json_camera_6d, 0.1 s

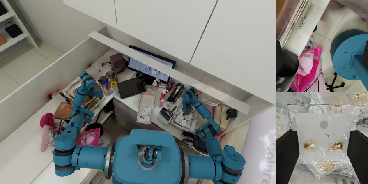R 405 179 1348, 1 62 78, -8 78 -62, 43. L -335 47 1211, 1 51 86, 99 9 -6, 72. Camera 1288, 2 -53 -85
{"right": {"position": [0.405, 0.179, 1.348], "rotation": [0.997, 0.057, -0.057, -0.080, 0.779, -0.621], "gripper": 0.043}, "left": {"position": [-0.335, 0.047, 1.211], "rotation": [0.105, -0.858, 0.503, 0.994, 0.086, -0.061], "gripper": 0.072}}

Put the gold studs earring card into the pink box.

{"right": {"position": [0.385, 0.161, 1.312], "rotation": [0.998, 0.066, -0.010, -0.058, 0.800, -0.598], "gripper": 0.040}, "left": {"position": [-0.335, 0.047, 1.212], "rotation": [0.105, -0.858, 0.503, 0.994, 0.086, -0.061], "gripper": 0.072}}
